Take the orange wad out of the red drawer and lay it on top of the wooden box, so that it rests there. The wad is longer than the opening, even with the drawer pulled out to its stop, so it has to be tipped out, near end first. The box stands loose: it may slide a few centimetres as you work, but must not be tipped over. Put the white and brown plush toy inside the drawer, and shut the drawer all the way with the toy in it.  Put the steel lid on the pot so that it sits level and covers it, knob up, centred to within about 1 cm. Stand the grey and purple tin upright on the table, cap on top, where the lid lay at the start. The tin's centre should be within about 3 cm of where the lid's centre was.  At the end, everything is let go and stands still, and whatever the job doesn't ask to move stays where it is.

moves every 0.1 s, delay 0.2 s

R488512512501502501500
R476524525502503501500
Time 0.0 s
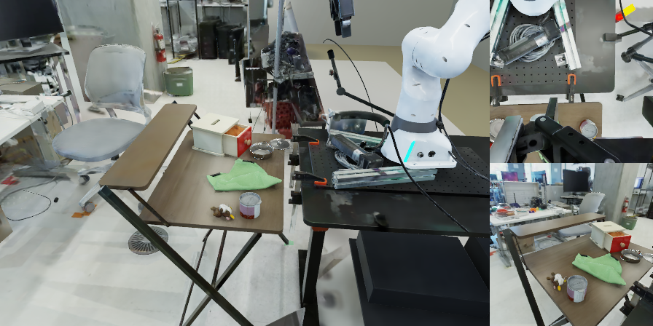C533 R565547464522596484492486401089e668484480

R461538540503505502500
R451548551503506502500
R446553556503506502500
R444554557503506501500
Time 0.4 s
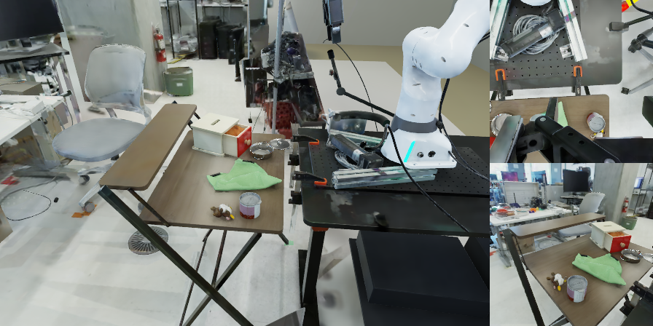C533 R559553470518597485488488402089e665483480

R444554557504506501500
R443553556504506502500
R442552556504506502500
R441551557504506502500
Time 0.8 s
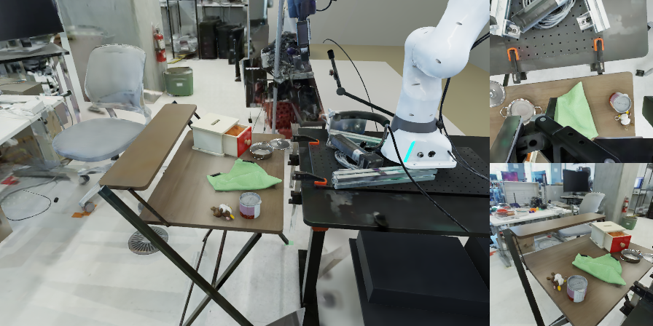C533 R546567484515598486481489402089e653479480

R440550558505506502500
R439550559505506501500
R438551559505506501500
R437551559504506501500
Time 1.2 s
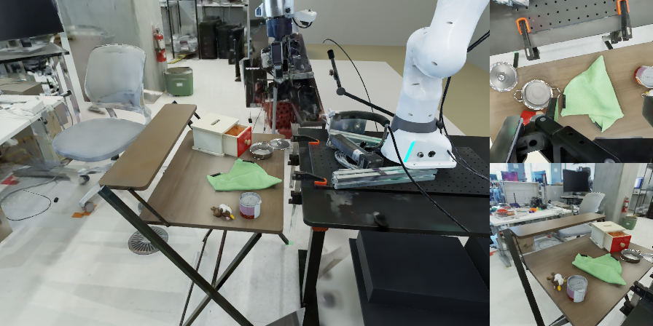C533 R530584501510599490472493404089e633477484

R437552559504506502500
R436553560505506502500
R437554561505505502500
R436554561505505502500
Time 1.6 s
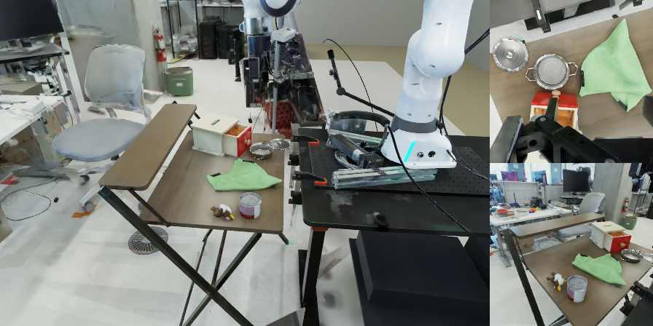C533 R515599517506599492465495407089e612480490

R436554561505506502500
R435554562505506502500
R450539545504504502500
R465525529502503501500
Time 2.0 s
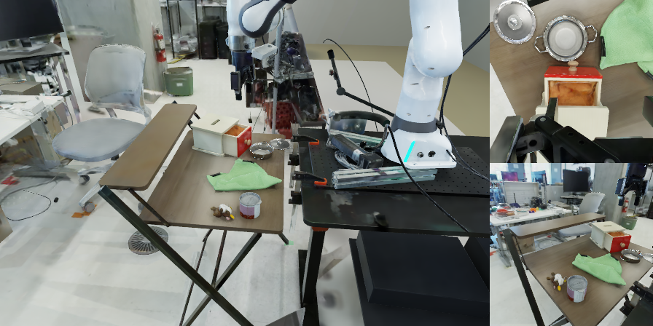C533 R499614533503600496459498409089e594489497

R478510514
R486500507
R490495504
R493496503
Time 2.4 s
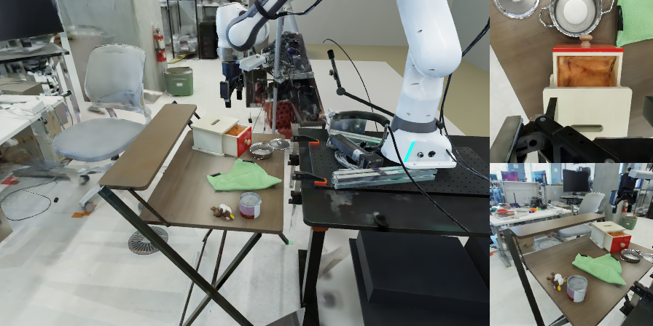C533 R491623541503600498456499410089e583497501

R495498502
R498500501
R500502500
R501503500
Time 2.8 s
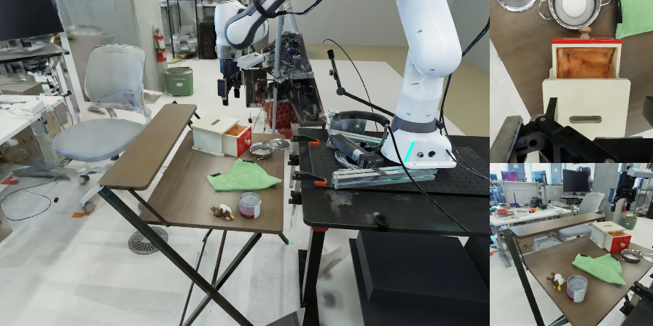C533 R489621542501600499456499410089e583497501

R501502500
hold
hold
hold
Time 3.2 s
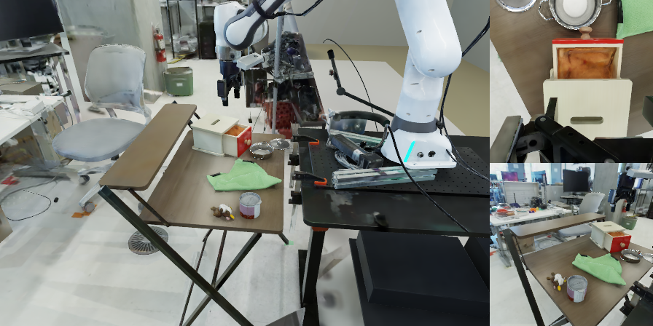C533 R489622542502600498456500410089e582498502

hold
hold
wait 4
R505516498505500509483
R509533497509500518483
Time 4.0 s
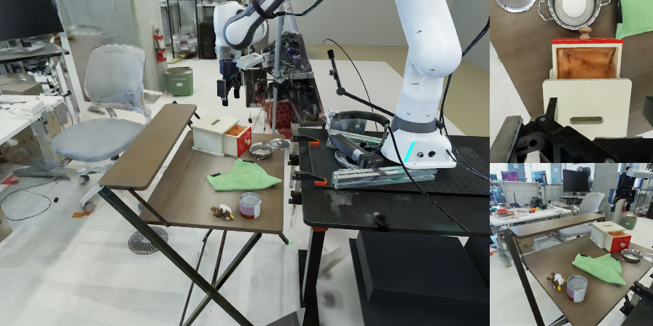C533 R489622542502600498455499411089e582498502

R514549495514500527486
R522555492515500529500
R523539491512501523500
R518534492508501515500
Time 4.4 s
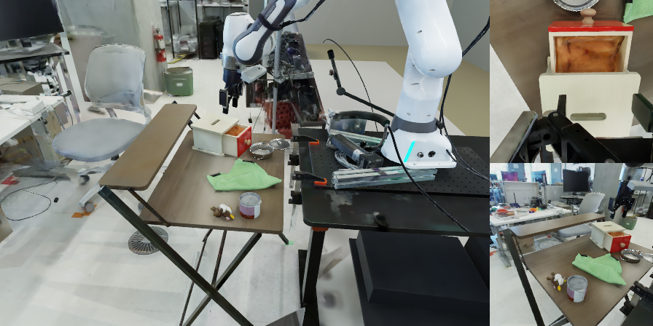C533 R488631543485599507456500410071e582498501

R510531494504501509500
R498527499502500506500
R492527501501500505500
R484519504501500504500
